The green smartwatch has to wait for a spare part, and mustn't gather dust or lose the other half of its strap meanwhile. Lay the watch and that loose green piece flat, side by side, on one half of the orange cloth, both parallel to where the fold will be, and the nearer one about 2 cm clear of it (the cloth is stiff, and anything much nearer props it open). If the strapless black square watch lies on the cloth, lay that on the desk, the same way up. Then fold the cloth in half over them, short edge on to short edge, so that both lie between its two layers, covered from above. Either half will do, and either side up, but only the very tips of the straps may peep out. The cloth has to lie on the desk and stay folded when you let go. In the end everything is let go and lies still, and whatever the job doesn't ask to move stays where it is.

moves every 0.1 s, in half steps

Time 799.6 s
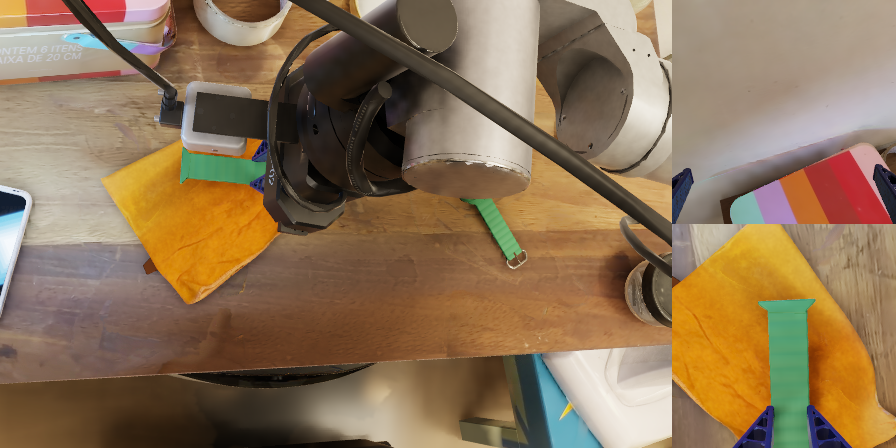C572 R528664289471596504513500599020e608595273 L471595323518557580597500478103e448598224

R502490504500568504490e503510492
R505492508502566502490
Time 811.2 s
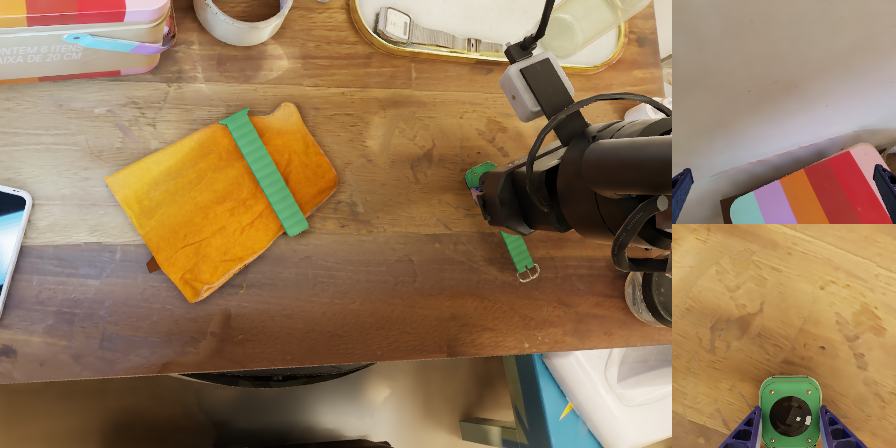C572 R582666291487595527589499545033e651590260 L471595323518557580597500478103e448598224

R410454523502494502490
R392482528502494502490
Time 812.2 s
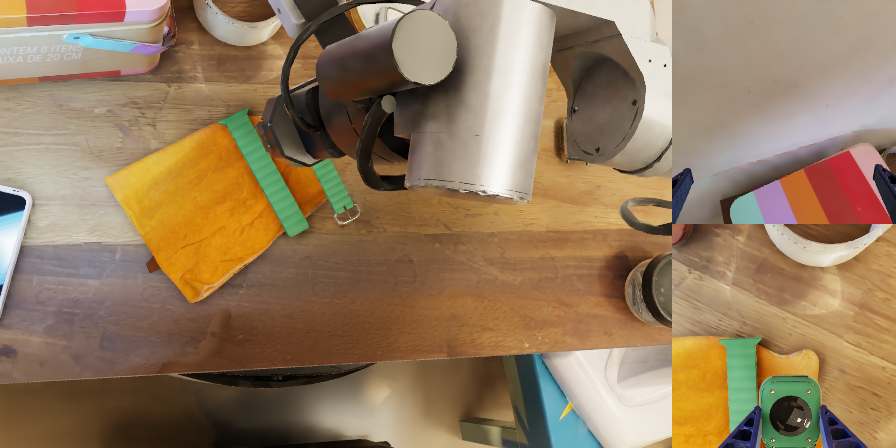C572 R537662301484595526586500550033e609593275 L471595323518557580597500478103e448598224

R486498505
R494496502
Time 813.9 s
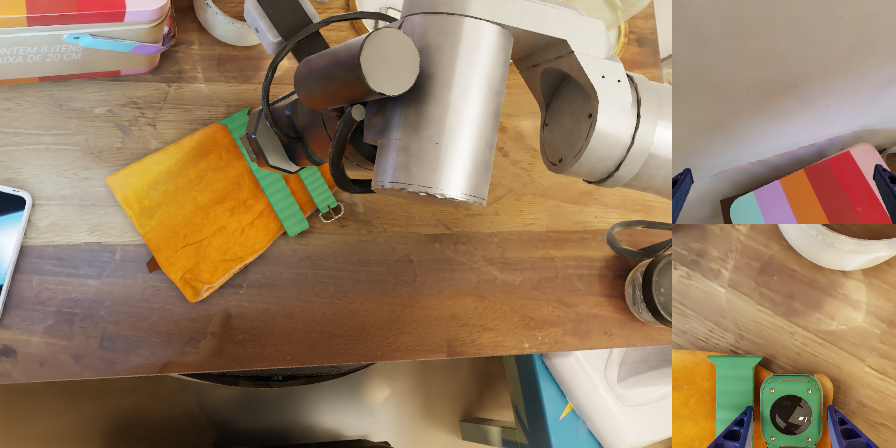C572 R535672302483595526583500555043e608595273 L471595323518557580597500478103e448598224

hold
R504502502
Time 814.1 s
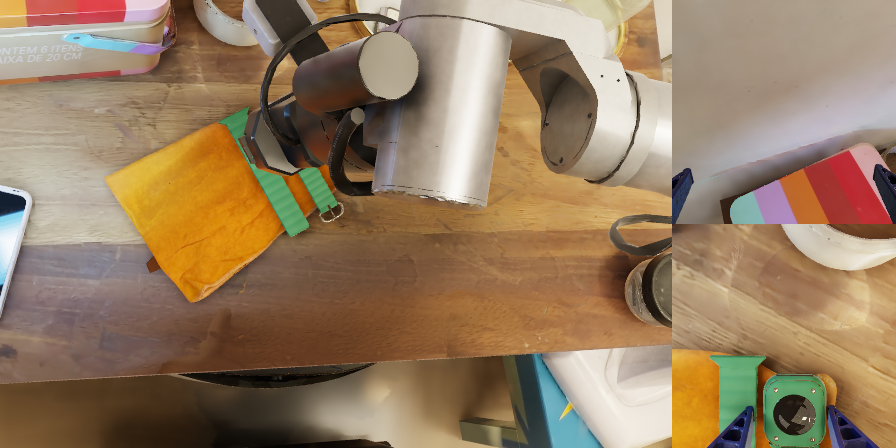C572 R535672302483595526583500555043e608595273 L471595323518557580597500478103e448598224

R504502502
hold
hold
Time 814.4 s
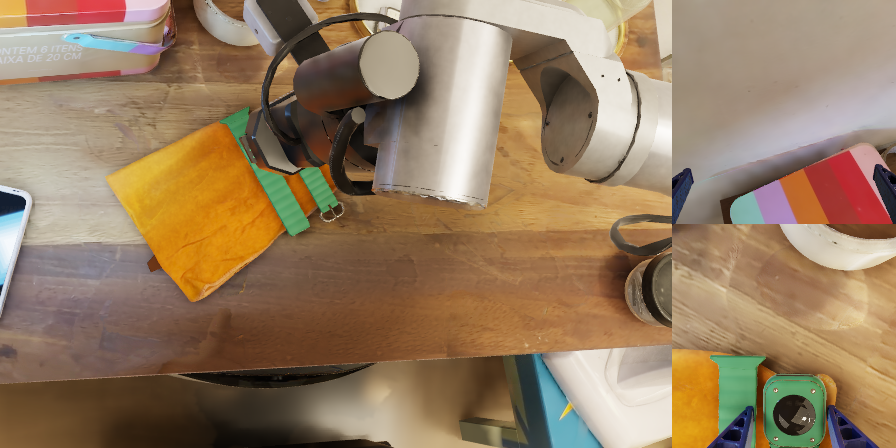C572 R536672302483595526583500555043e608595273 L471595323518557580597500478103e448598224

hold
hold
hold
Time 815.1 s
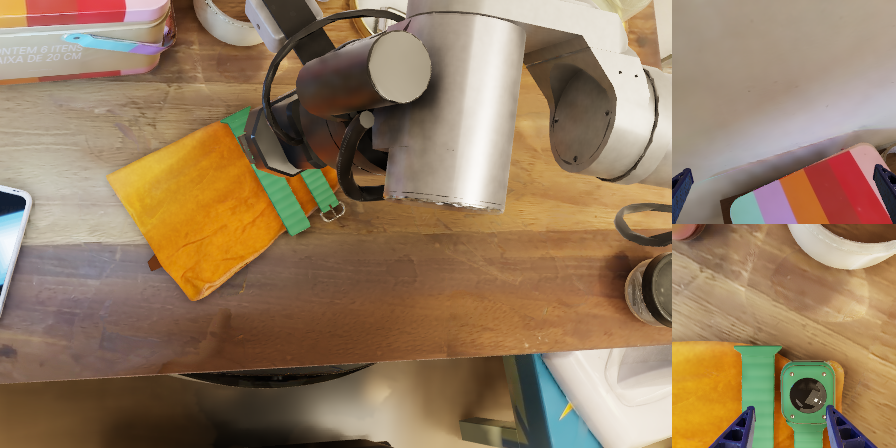C572 R532666299480594526585503553040e608594274 L471595323518557580597500478103e448598224

R420470426500504524491
R416480417498504526493
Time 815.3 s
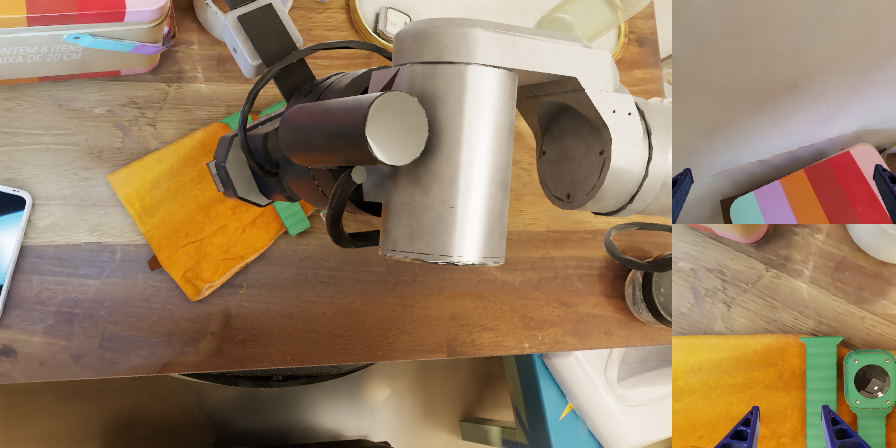C572 R524663292473592527585510551035e606596272 L471595323518557580597500478103e448598224

R428488426498502522492
R437490437499502518495e477510488
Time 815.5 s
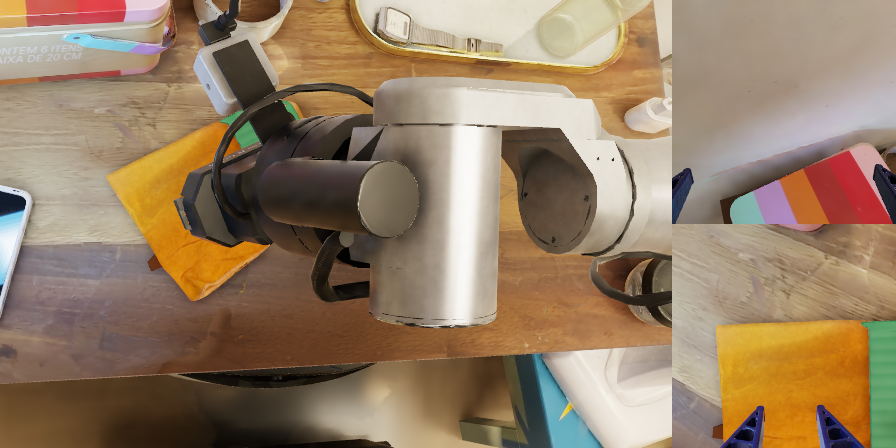C572 R519662286468591527585515550031e604599270 L471595323518557580597500478103e448598224

R457494457499502512500e482500497
R470492472501498508500
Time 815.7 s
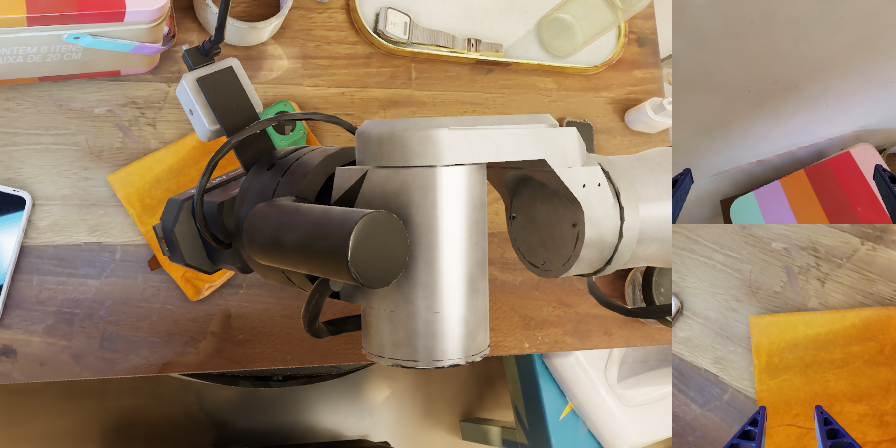C572 R514662281464589527585520549029e602599270 L471595323518557580597500478103e448598224

R485494489
R490496493
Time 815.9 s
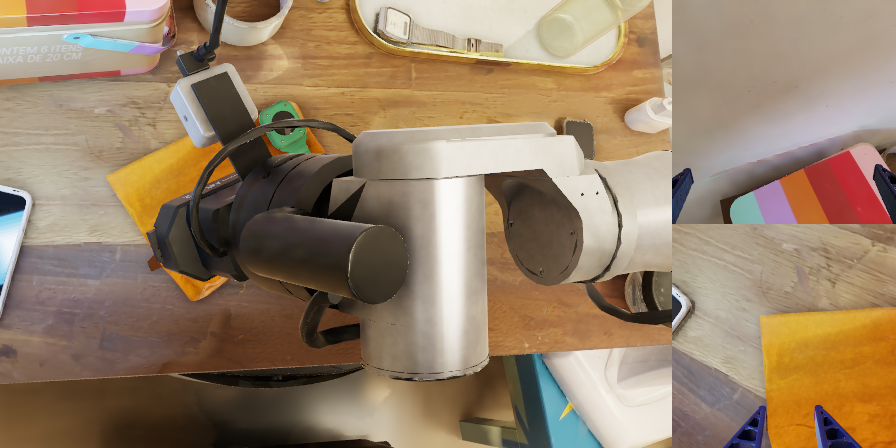C572 R513661280463589527585521549029e602599269 L471595323518557580597500478103e448598224

R496498498
R496498498
R496498498
R496498498
R496498498
R496498498
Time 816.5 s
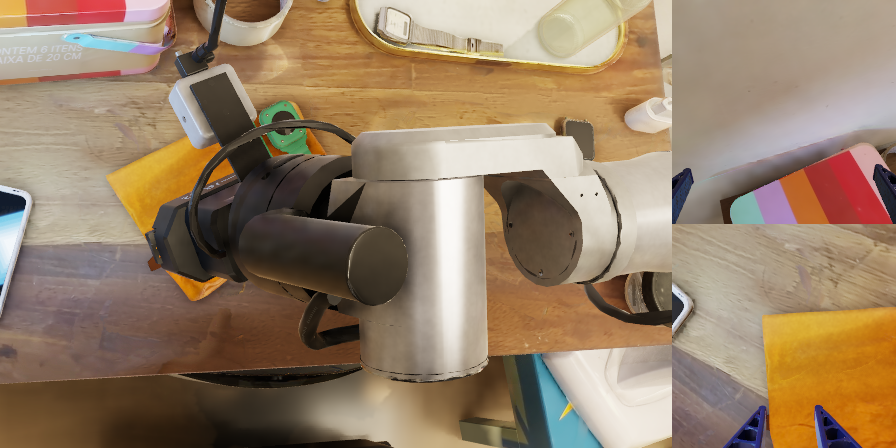C572 R513661280462589527584521549029e602599269 L471595323518557580597500478103e448598224

hold
hold
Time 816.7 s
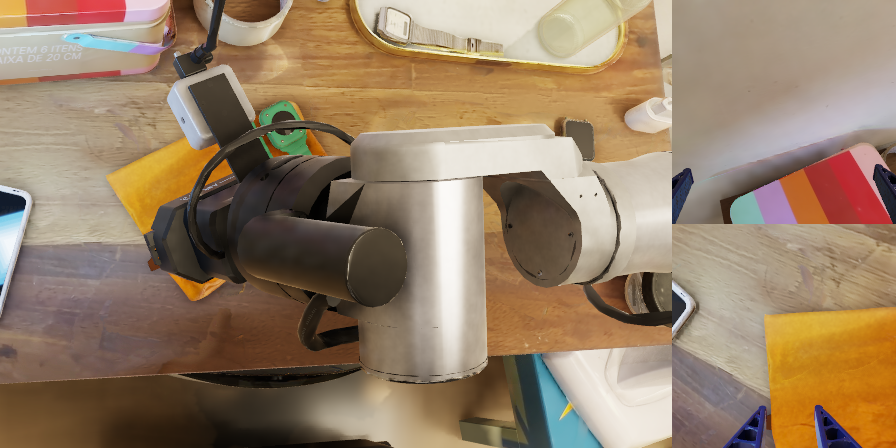C572 R513661280462589527584521550029e602599269 L471595323518557580597500478103e448598224

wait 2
R490516493
R479532486
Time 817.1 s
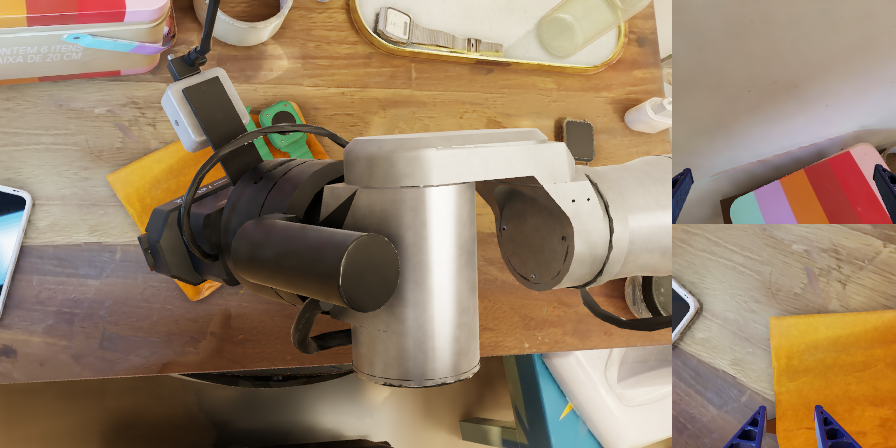C572 R511663279462588527584521550029e601600268 L471595323518557580597500478103e448598224

R483550485498498498495
R489556491498498498495
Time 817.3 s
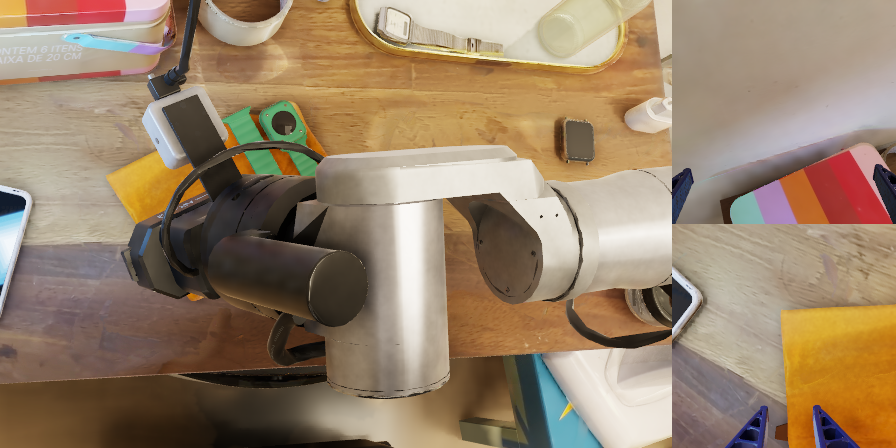C572 R509667278461588526584521550026e599601267 L471595323518557580597500478103e448598224

R498546498
R502532498e496496504
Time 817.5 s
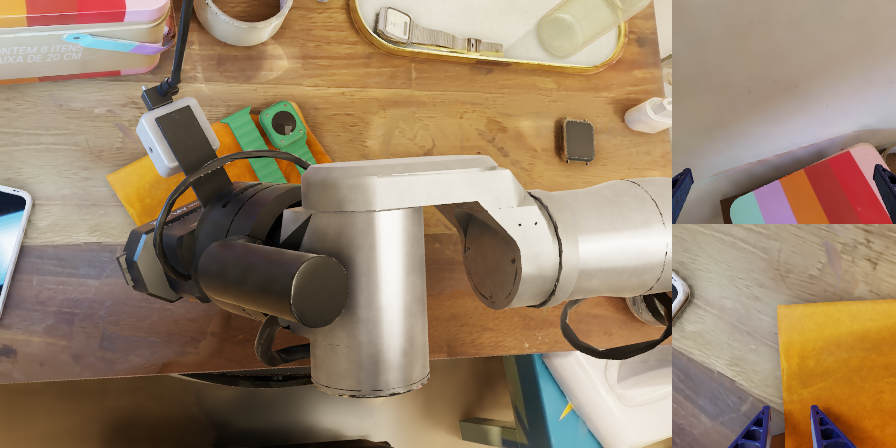C572 R508671277462589526584521551024e598602266 L471595323518557580597500478103e448598224

R502516500500500498476e497492508
R504508502502500498476
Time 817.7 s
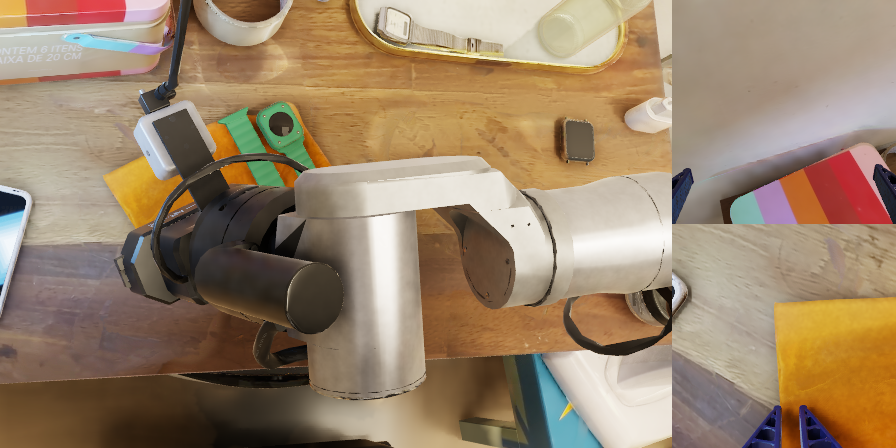C572 R508672277462588526584521551011e598601266 L471595323518557580597500478103e448598224

R506506500500502498489
R504504500500500500492
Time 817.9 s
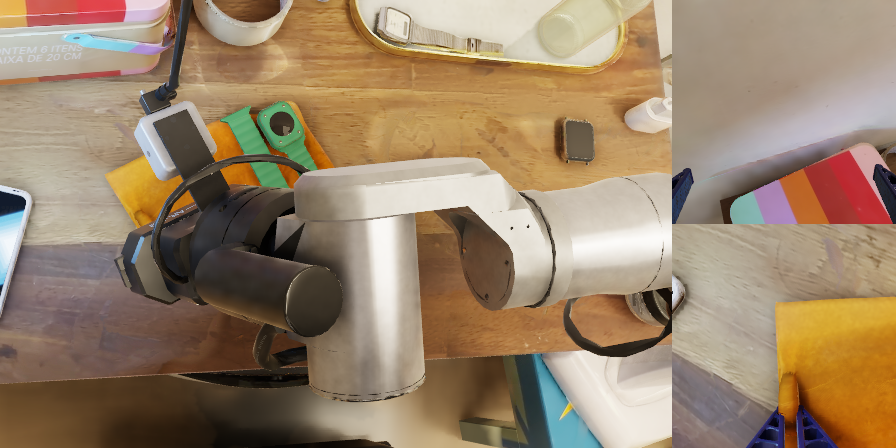C572 R508673277462588527584521550009e598601266 L471595323518557580597500478103e448598224

R504504500500500500492
R504504500500500498492
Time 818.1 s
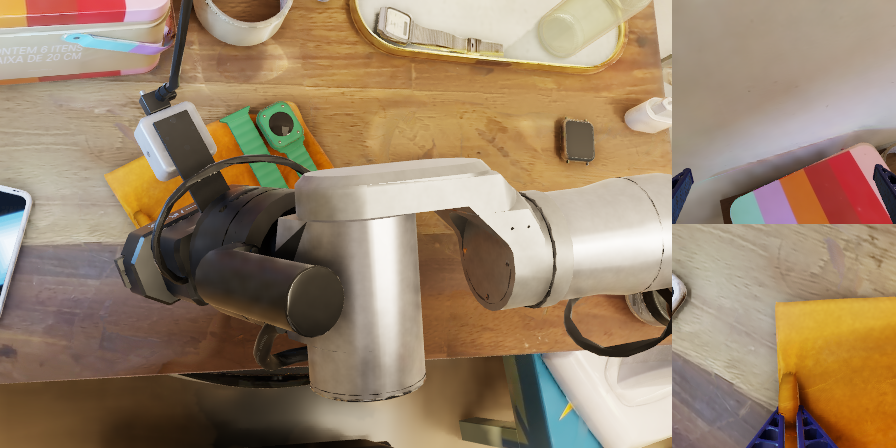C572 R508673277461588527584521551009e598601266 L471595323518557580597500478103e448598224

R504502500
R504502500
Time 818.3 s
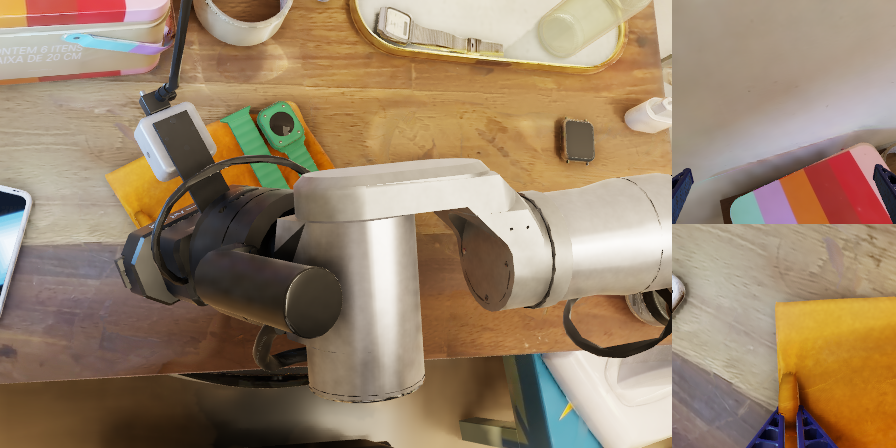C572 R508673277462588527584521551009e598601266 L471595323518557580597500478103e448598224

R504502500
hold
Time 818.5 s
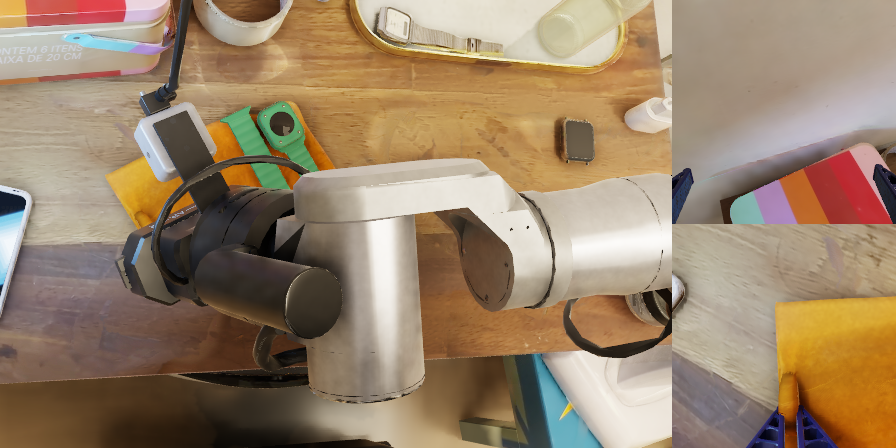C572 R508673277462588527584521551009e598601266 L471595323518557580597500478103e448598224

R504484502498500502492
R504466502496500506492
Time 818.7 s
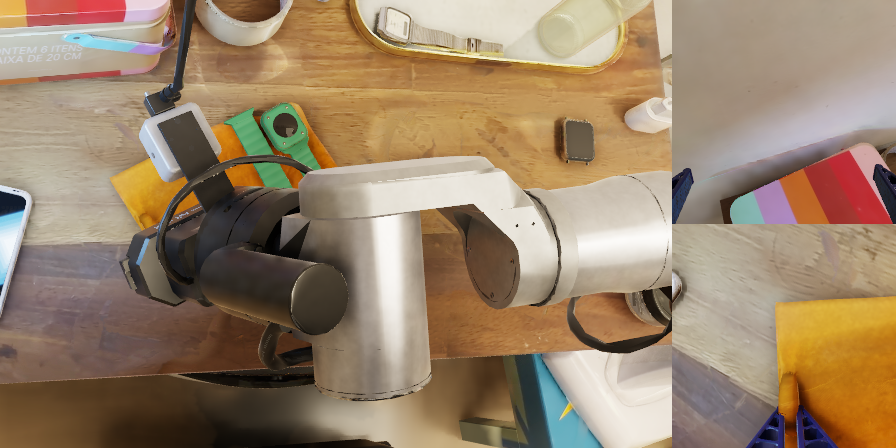C572 R509672277462589525584522550009e599601267 L471595323518557580597500478103e448598224

R503446508493500515492
R505438510488500525492
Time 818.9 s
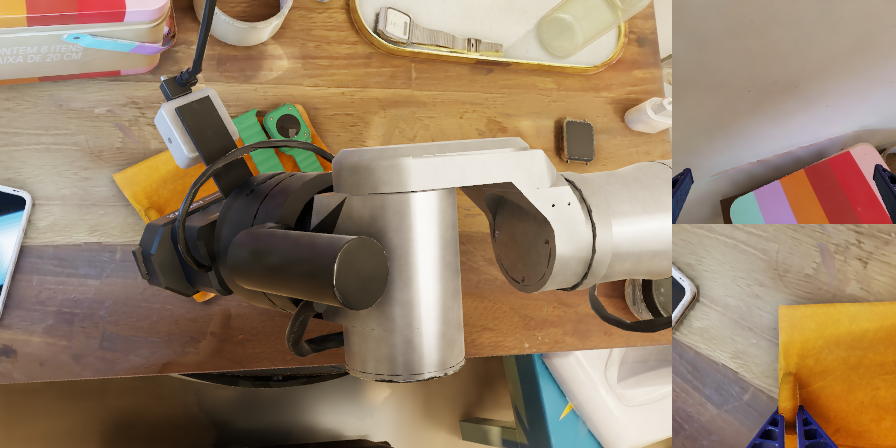C572 R510666278457587522582528549009e604600269 L471595323518557580597500478103e448598224

R515440517486500527492
R521444518488500527492e579484512
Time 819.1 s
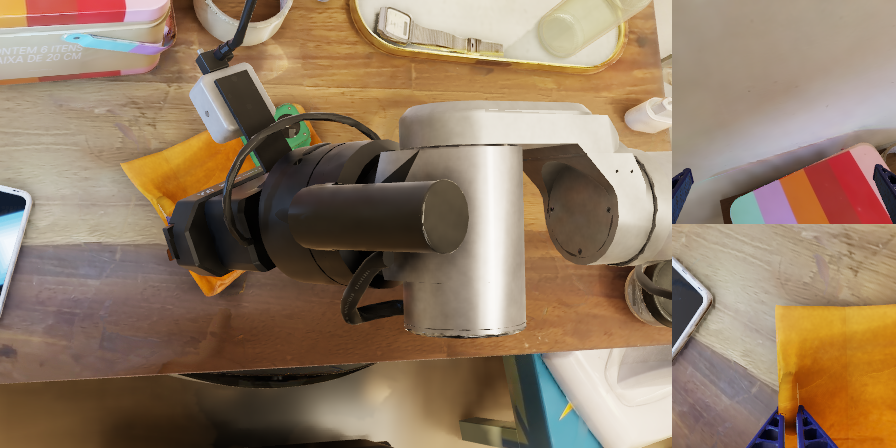C572 R513661279449584518579538547009e612599270 L471595323518557580597500478103e448598224

R528448522488502525492
R534456525488500525492
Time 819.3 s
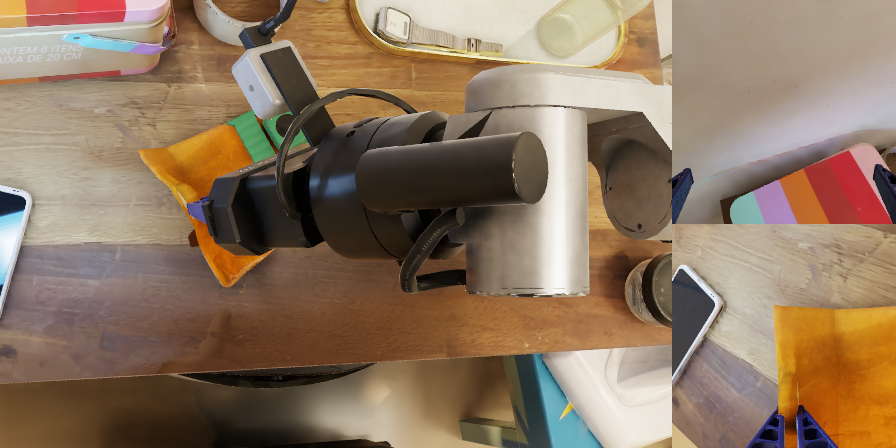C572 R516657281442580514576547545009e621597271 L471595323518557580597500478103e448598224

R538464529488500525492
R542472531488502525492
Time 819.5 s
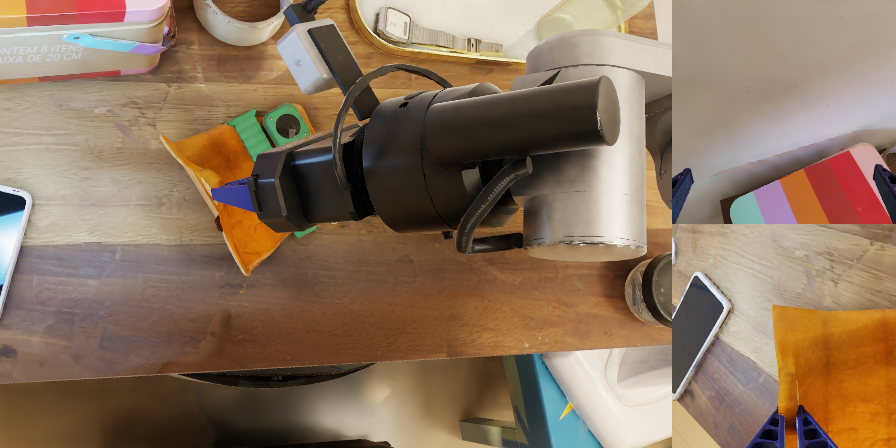C572 R521654283435576509571555543009e629595269 L471595323518557580597500478103e448598224

R544480533488502525492
R546488534488502525492
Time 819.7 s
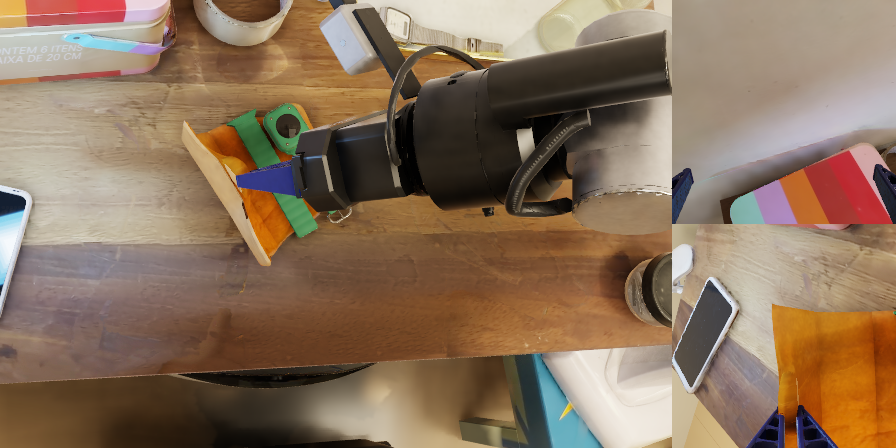C572 R524653285430571506567562541009e635594268 L471595323518557580597500478103e448598224

R549500538488502521492
R549508540491502517492
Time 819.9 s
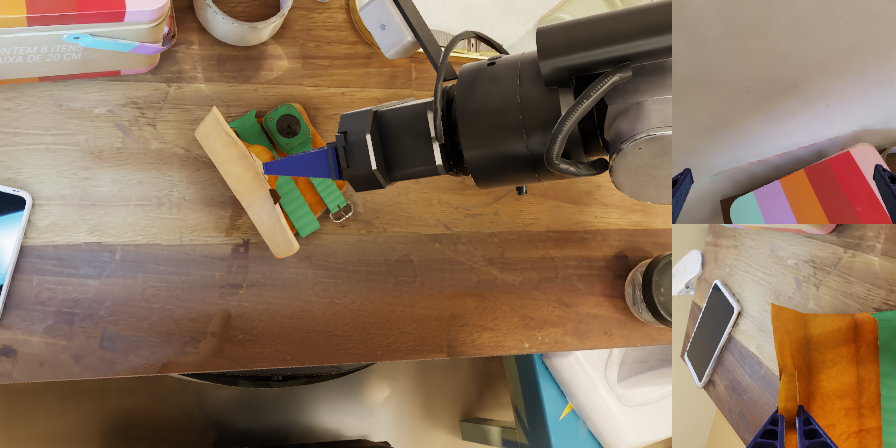C572 R530653289424565502561570538009e642592265 L471595323518557580597500478103e448598224

R547514540495504508492e526508474
R547520538e518512477
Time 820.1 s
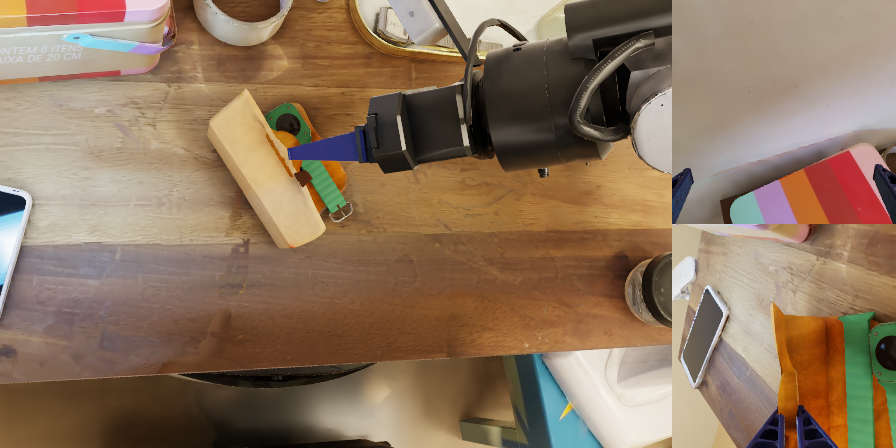C572 R534655292423564502560571536009e644592264 L471595323518557580597500478103e448598224

R540524531
R540532531
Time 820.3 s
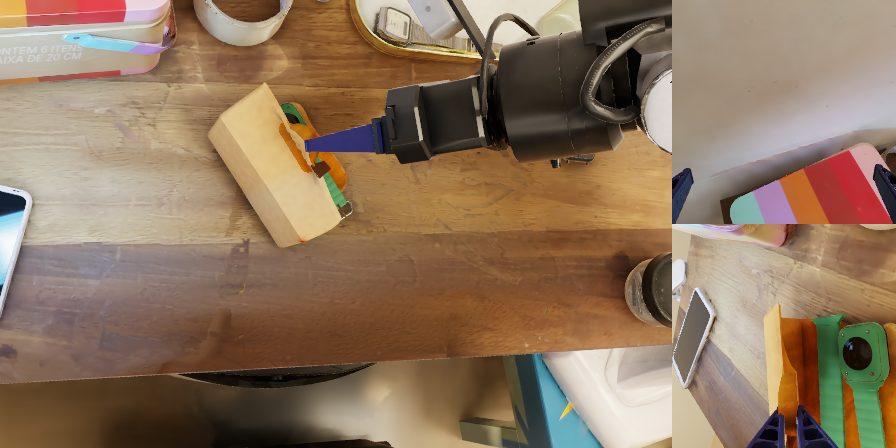C572 R539658295423563502560572536009e645594261 L471595323518557580597500478103e448598224

R536538527
R532542525
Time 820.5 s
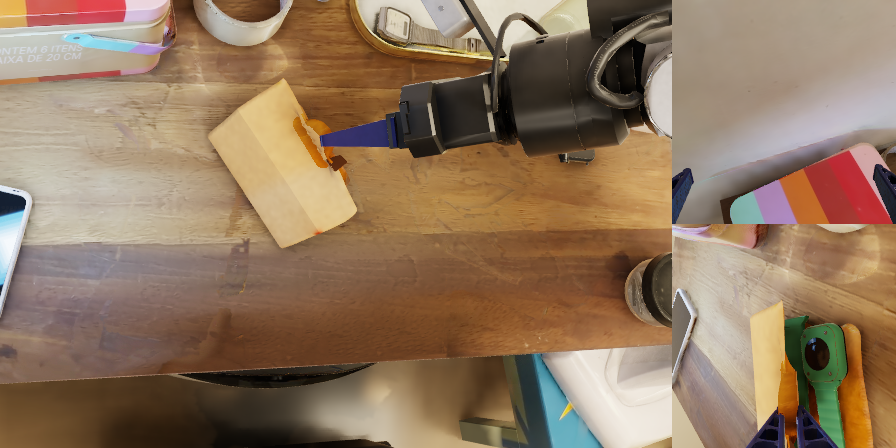C572 R543662297423564502560571536009e646595260 L471595323518557580597500478103e448598224

R521536518
R511526513
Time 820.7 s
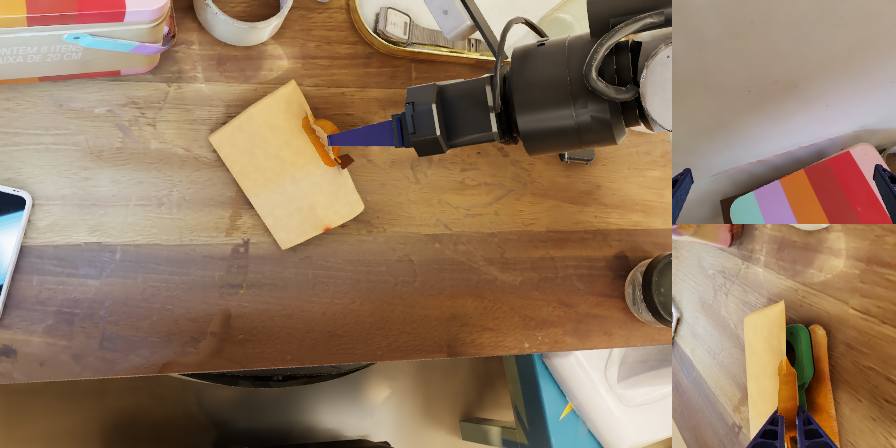C572 R546666299423564502560571536009e645596259 L471595323518557580597500478103e448598224

R501510508
R498500504
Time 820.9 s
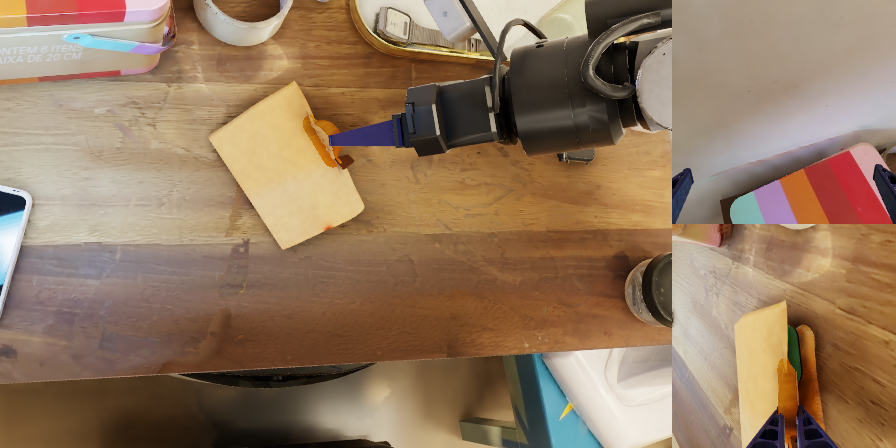C572 R546668299423564502560571535009e645597259 L471595323518557580597500478103e448598224

R496496504
R496496504
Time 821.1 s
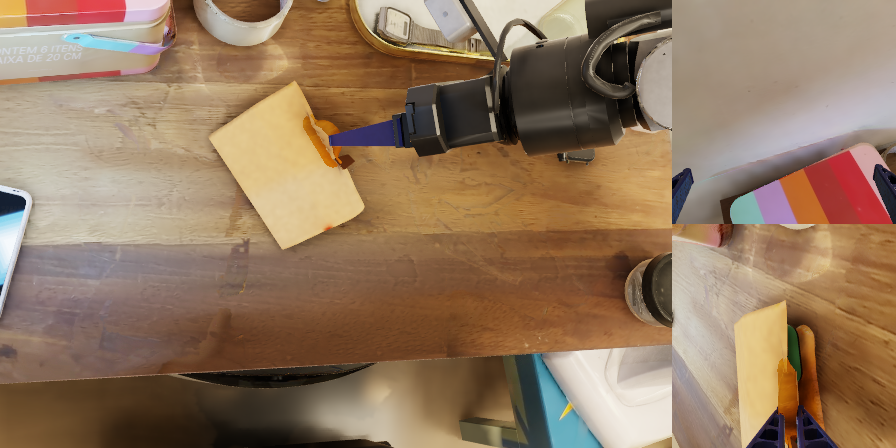C572 R546668299423564502560571535009e645597259 L471595323518557580597500478103e448598224

R496494504
R494494504
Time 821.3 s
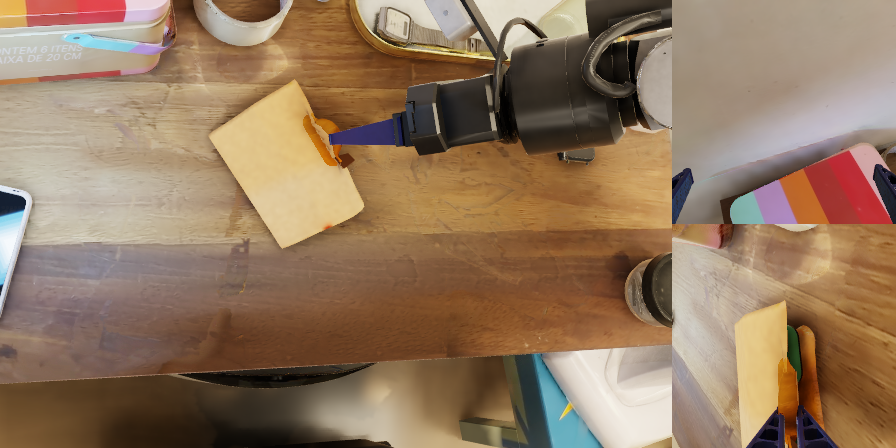C572 R546668299423564502560572535009e645597259 L471595323518557580597500478103e448598224

R496496502
hold
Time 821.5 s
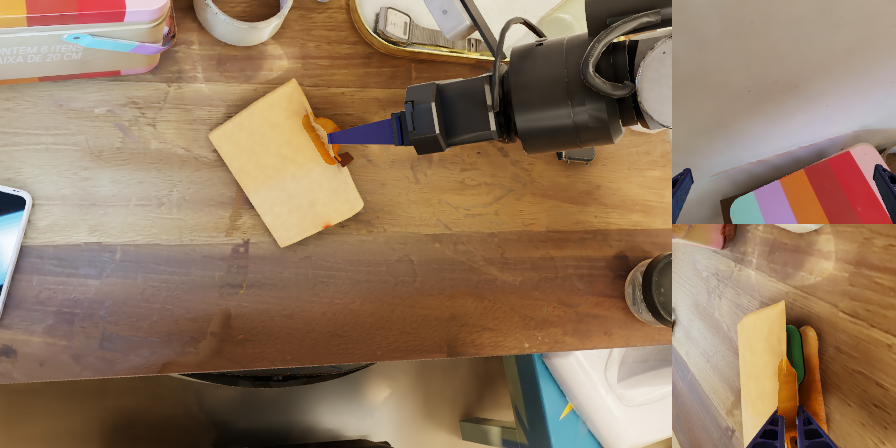C572 R546667299423563502560572535009e644597259 L471595323518557580597500478103e448598224

hold
hold
hold
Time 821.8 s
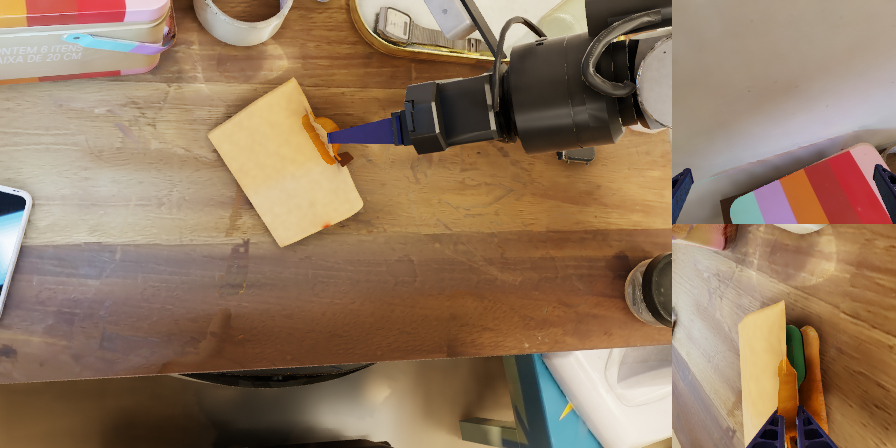C572 R546667299423563502560572535009e644597259 L471595323518557580597500478103e448598224

R500500500502500500514
R500500500500500500512
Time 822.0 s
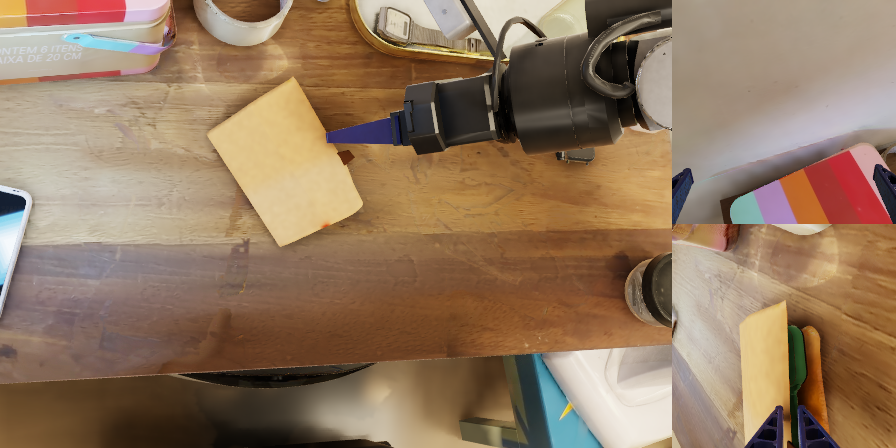C572 R545667299423563503560572536015e644597259 L471595323518557580597500478103e448598224

R500500500500500500510
hold
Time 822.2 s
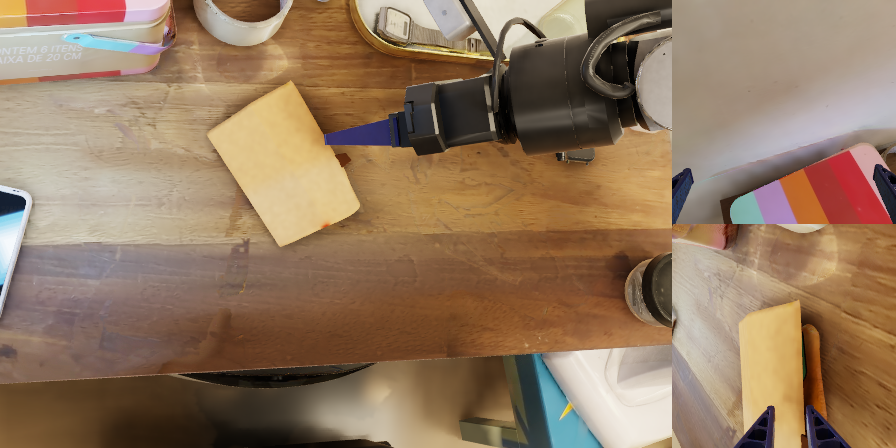C572 R545667299423563503560572536020e644597259 L471595323518557580597500478103e448598224

hold
hold
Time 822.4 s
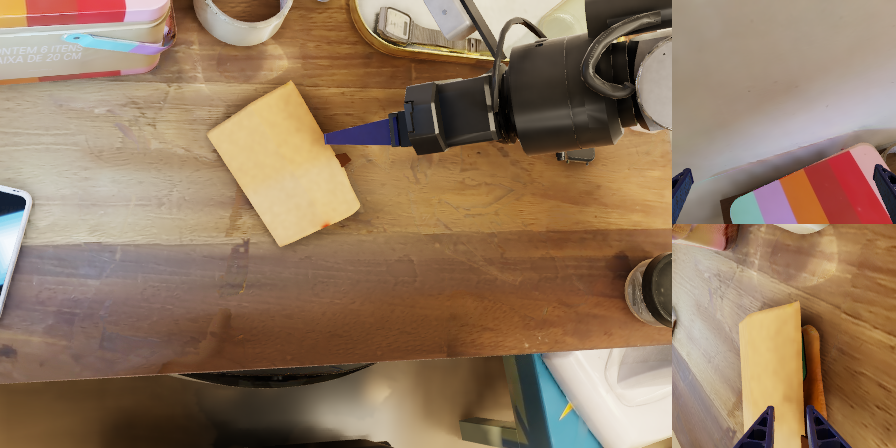C572 R545667299423563503560572536020e644597259 L471595323518557580597500478103e448598224

R515498509
R529494516
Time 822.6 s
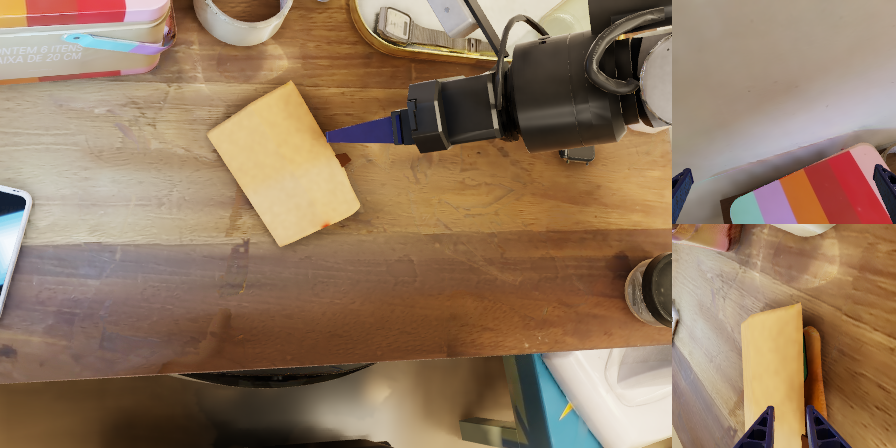C572 R547666300422563503559572536020e645596259 L471595323518557580597500478103e448598224

R540478523
R538460523
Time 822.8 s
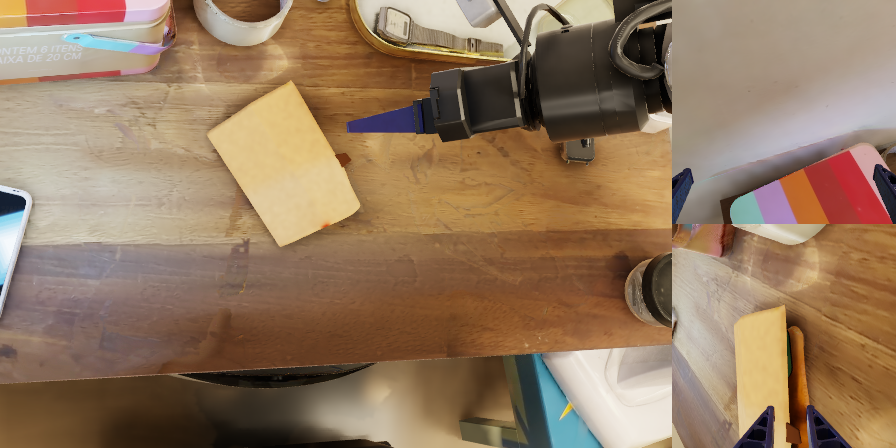C572 R551664302423563503560572536020e647595259 L471595323518557580597500478103e448598224

R532444521
R525436516
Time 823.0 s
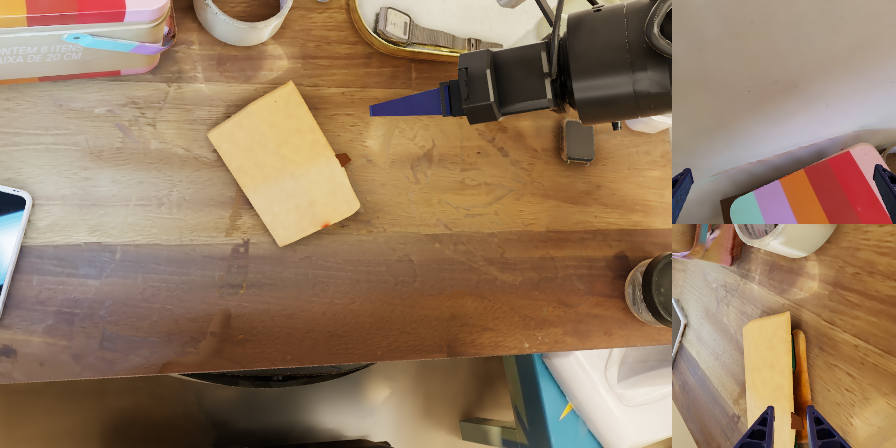C572 R554658304423563503560572535020e650591260 L471595323518557580597500478103e448598224

R517450511
R511464509
